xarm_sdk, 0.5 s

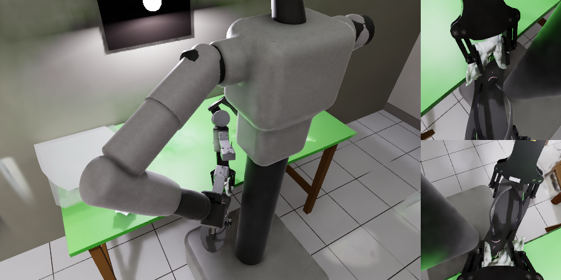R 70 107 19, -56 24 -79, 39 92 0, 37. L -21 183 -18, 34 -28 -90, -64 -77 0, 58. Camera -504 473 837, 67 -36 -65, -47 -88 1
right.set_servo_cartesian([69.8, 106.6, 18.7, 179.7, -37.8, 157.3])
right.set_gripper_position(444)
left.set_servo_cartesian([-21.4, 183.0, -18.0, -180.0, -25.8, -39.6])
left.set_gripper_position(696)

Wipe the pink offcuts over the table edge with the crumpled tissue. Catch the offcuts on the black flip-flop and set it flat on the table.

right.set_servo_cartesian([72.9, 104.5, 31.7, 180.1, -36.8, 157.2])
right.set_gripper_position(441)
left.set_servo_cartesian([-21.5, 183.1, -18.2, -180.0, -25.7, -39.6])
left.set_gripper_position(208)
